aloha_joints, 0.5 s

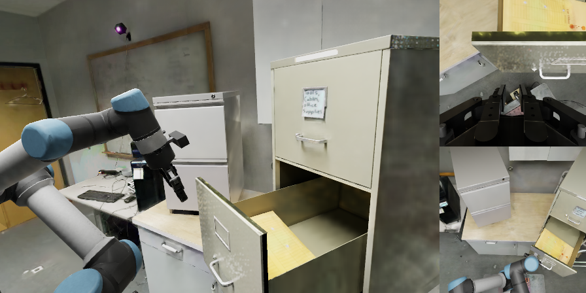R joints -252 -135 114 -83 -76 -39, 252 -148 415, 31 -16 -94, -51 -86 -2, 20. Camera -190 -596 690, 80 55 -23, 55 -83 -8
[-4.398, -2.361, 1.982, -1.444, -1.325, -0.687, 0.23]

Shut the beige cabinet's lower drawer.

[-4.266, -2.284, 2.005, -1.558, -1.401, -0.561, 0.00]
